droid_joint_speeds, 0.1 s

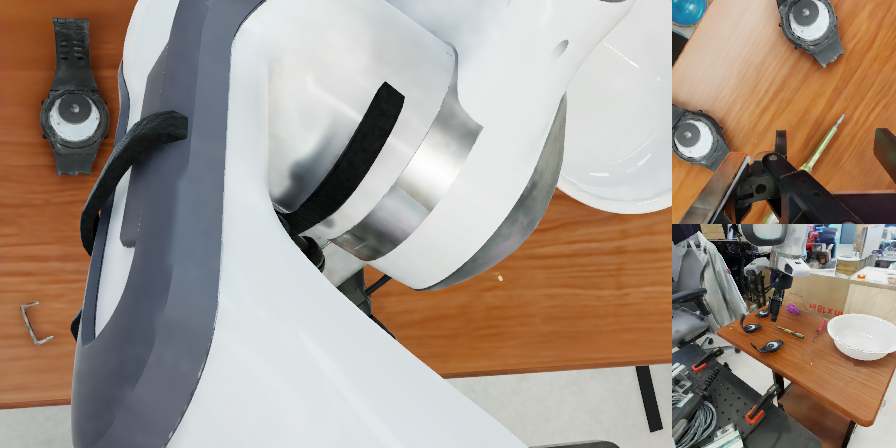R joints 50 39 -51 -115 50 122 25, 556 67 64, -13 19 -97, 82 58 0, 67. Camera 445 198 719, 11 -27 -96, -3 -96 27

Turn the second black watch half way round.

[0.10, -0.07, 0.07, 0.03, -0.26, -0.05, -0.33, 0.25]
